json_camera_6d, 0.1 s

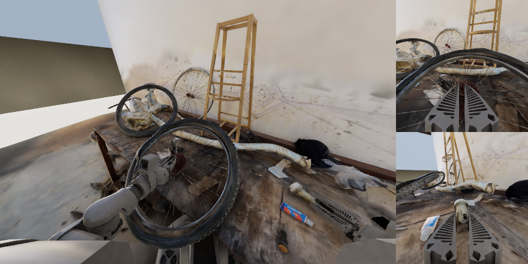R 536 325 498, -37 -26 89, 93 -12 35, 37. L -132 138 585, 30 -23 92, 95 16 -27, 12. Base. Camera 578, 0 -86 -50
{"right": {"position": [0.536, 0.325, 0.498], "rotation": [-0.016, -0.957, -0.290, 0.929, -0.122, 0.350], "gripper": 0.037}, "left": {"position": [-0.132, 0.138, 0.585], "rotation": [0.087, -0.959, -0.270, 0.950, 0.162, -0.268], "gripper": 0.012}, "base": [0.000, 0.000, 0.000]}

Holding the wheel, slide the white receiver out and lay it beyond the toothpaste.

{"right": {"position": [0.541, 0.331, 0.497], "rotation": [-0.015, -0.957, -0.291, 0.929, -0.122, 0.351], "gripper": 0.026}, "left": {"position": [-0.132, 0.138, 0.585], "rotation": [0.087, -0.959, -0.270, 0.950, 0.162, -0.268], "gripper": 0.000}, "base": [0.000, 0.000, 0.000]}
